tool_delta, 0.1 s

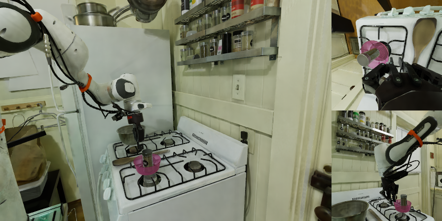R -140 342 757, 13 96 -25, -39 28 88, 22. Camera 468, -1 22 98, 100 6 0

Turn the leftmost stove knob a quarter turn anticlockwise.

R544524504493478502499
